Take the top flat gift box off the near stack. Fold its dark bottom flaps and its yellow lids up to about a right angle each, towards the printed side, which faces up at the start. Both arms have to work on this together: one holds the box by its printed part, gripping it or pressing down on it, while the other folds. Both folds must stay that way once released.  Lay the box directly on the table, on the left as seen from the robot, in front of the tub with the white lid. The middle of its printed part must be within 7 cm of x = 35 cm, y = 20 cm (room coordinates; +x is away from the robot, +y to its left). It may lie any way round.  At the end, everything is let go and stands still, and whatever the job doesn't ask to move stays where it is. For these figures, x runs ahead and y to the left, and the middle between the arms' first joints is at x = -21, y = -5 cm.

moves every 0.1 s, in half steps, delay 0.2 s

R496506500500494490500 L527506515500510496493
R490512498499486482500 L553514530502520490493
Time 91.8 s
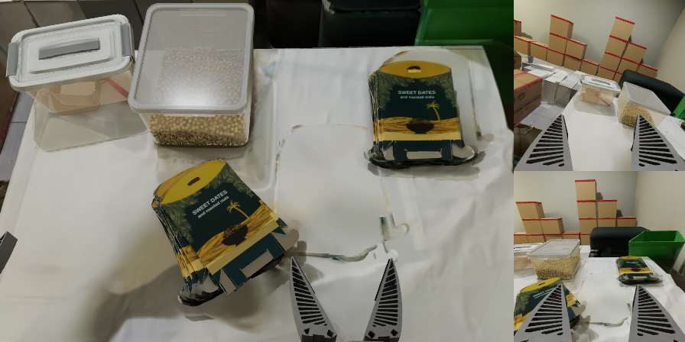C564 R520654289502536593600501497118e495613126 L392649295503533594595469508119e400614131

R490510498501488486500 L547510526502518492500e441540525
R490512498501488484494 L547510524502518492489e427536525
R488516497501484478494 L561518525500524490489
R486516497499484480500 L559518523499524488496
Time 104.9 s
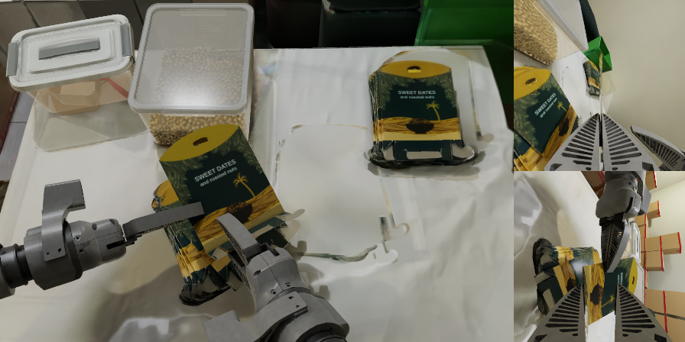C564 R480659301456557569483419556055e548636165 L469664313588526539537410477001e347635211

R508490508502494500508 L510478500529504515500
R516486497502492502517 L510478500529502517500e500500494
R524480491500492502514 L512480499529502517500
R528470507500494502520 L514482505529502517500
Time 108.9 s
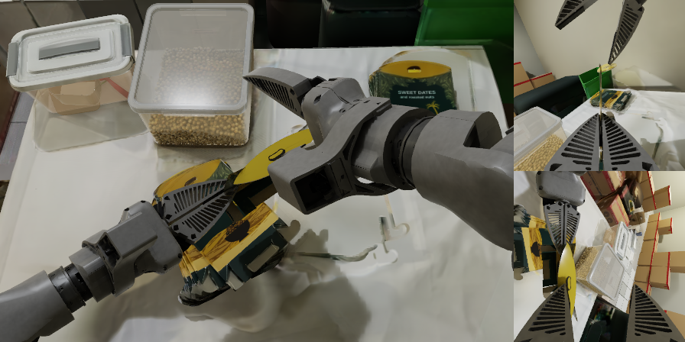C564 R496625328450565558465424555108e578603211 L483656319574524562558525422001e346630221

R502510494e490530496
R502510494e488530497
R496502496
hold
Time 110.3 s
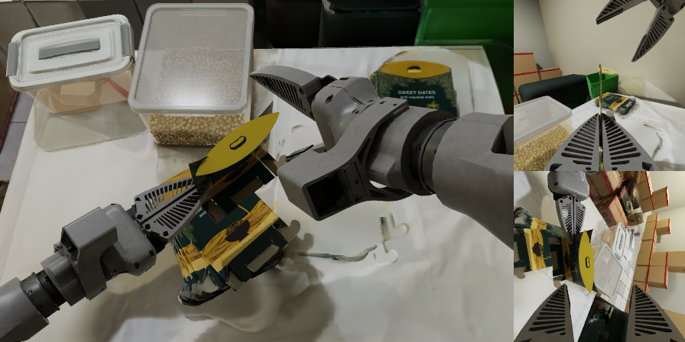C564 R498620325450564558465424554108e575609212 L471654319573520566566505425001e341628211

R502498492e507486486 L428528493473488471500e493494434
R498502496e509482486 L456522494483492483500e500502456
R500504498 L458524494483492483500
L442520501479490475500
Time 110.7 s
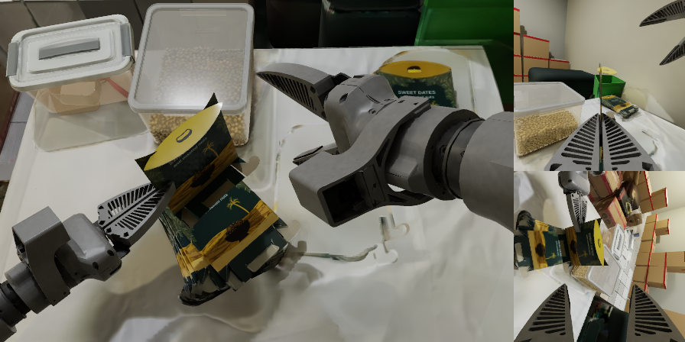C564 R500616323450564558466424555108e576609210 L458657319570517569571481432001e338625200

L456518502483492483500
L456522498483492483500
L440520503479490477500
L456522502485492485500
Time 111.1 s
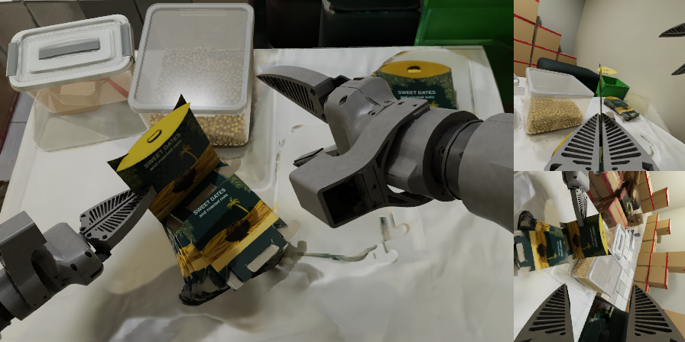C564 R500617323450564558465424555108e576608210 L449660319568516571571465439001e338624194

L458524500485492483500e509506470
L442524503481490475500e510506465
L456524502483492483500
L458528500483492483500
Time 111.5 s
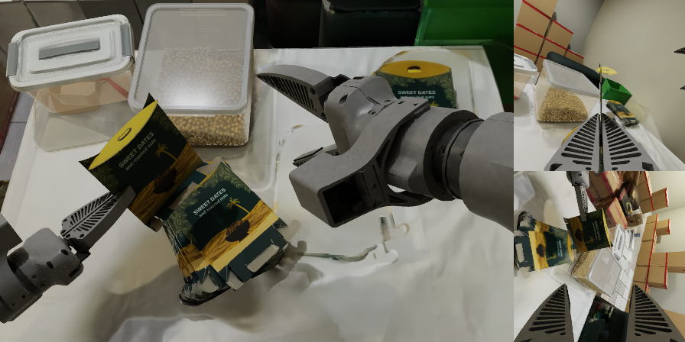C564 R500617323450564558466424555108e576607210 L439663320566514574569449448001e338624189

Re504492494 L444528505479488475500
Re504492494 L458526502485492483500
R500504500 L462528502483492483500
L448532506479490475500
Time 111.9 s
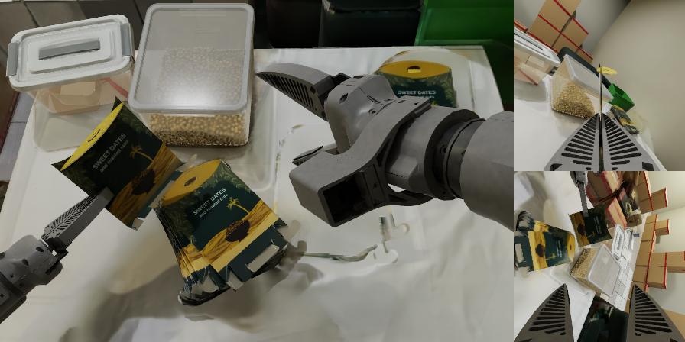C564 R500616323450564558466424555108e577607209 L429667321563514576564434460001e339624185

L438540507477488471500
L440542507475486471500
L444542507475486471500
L446544507475488471500
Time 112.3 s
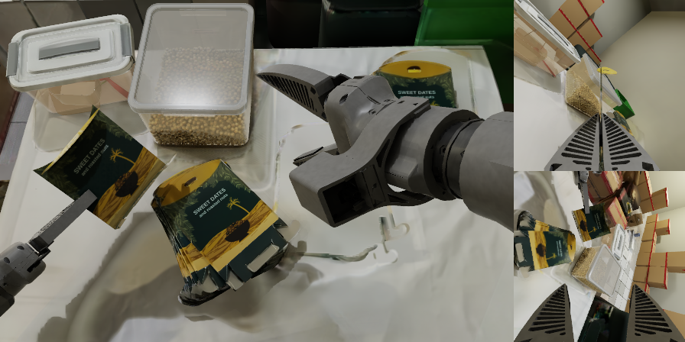C564 R500616323450564558466424555108e577606209 L420672323560515578555421472001e339624183

L450546506477488471500
L452544508477486471500e516520497
L458544508477486471500e518522499
L462544510477488471500
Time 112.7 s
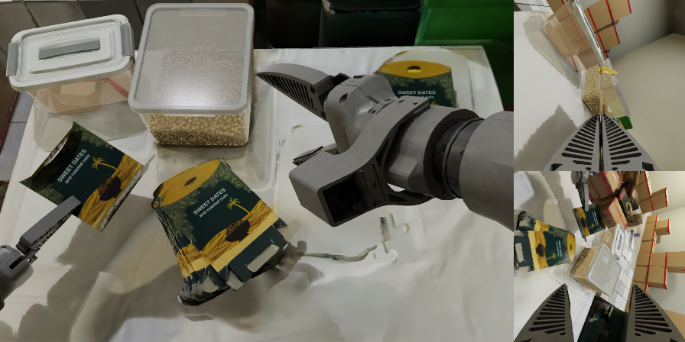C564 R500616323450564558466424555108e577606209 L408682324555518581538407495001e341626182

L478528507487492483500
L482524507489492484500
L484526505485492481500
L484530503485492483500
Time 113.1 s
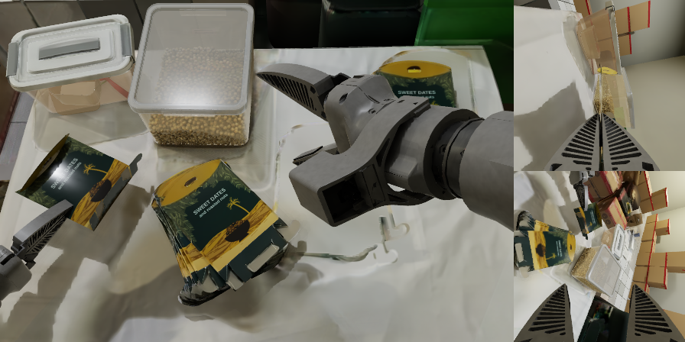C564 R500616323450564558466424555108e577606209 L402690326552520583523403509001e343629183

L492516502491496488500
L496514502496498494500
L496514502
L496514502
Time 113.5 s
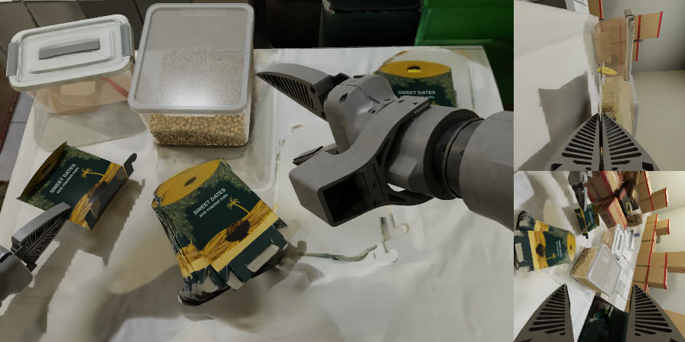C564 R500616323450564558466424555108e577606209 L399694326550522584513402517001e344630184

L496510502
L498510502
L498510502500500496500
L498510502
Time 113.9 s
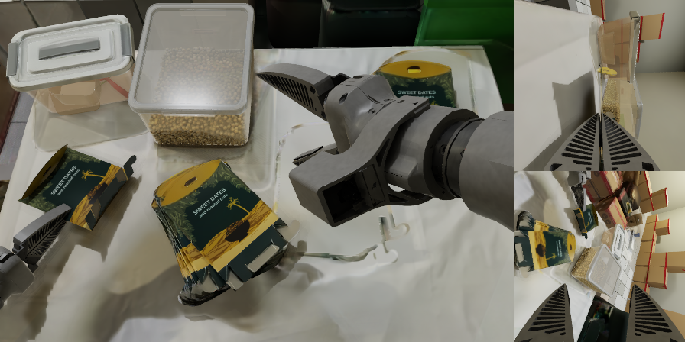C564 R500616323450564558466424555108e577606209 L398697327550522584513403518001e345631185

L498506502
hold
hold
hold
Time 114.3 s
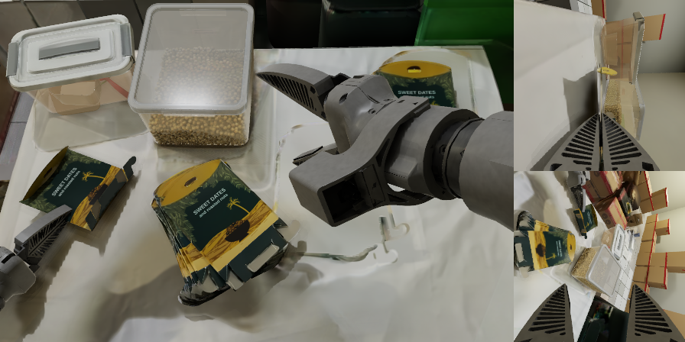C564 R500616323450564558466424555108e577606209 L398699327550522584512402518001e345632186

hold
hold
L500500500500500500532
L500500500500500500532
L500500500500500500522
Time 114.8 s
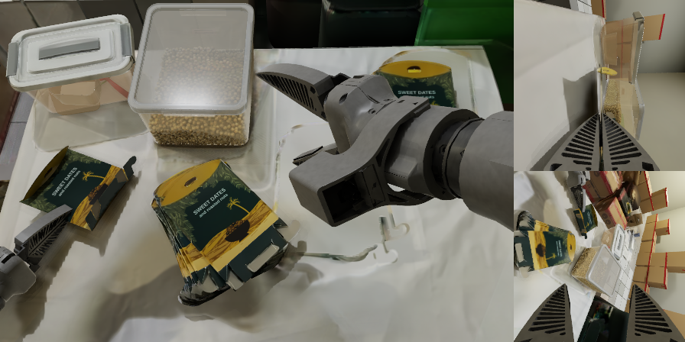C564 R500616323450564558466424555108e577606209 L398699327550521584511402518006e345632187

hold
hold
hold
hold
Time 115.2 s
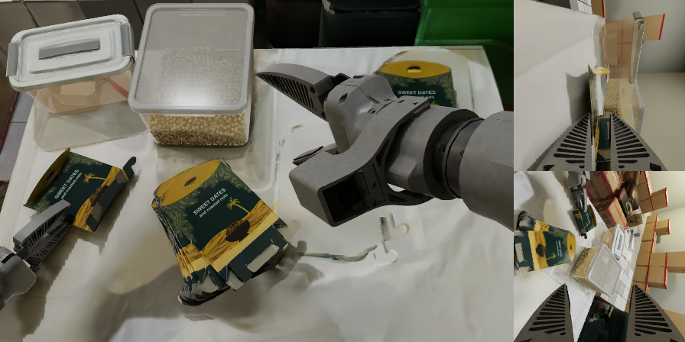C564 R500616323450564558466424555108e577606209 L398699327550521584511402518031e345632187

L491500486
L485500473
L474500455
L469500445
L471484445498500500509
L474464449498500500509
